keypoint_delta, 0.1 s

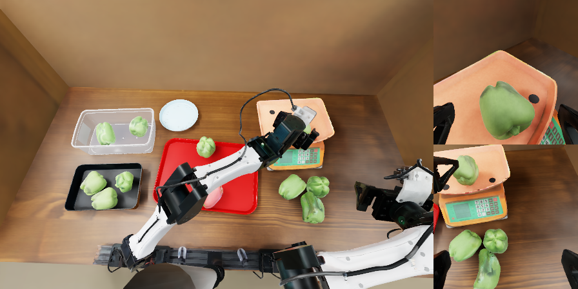R 413 534 162, 9 64 76, 99 1 -12, 95. L 289 613 417, 64 32 69, 73 -1 -68, 91. Camera 845, 0 88 48, 100 0 0

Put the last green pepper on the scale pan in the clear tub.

R500500500495500501504500500 L516538515504498499497495505
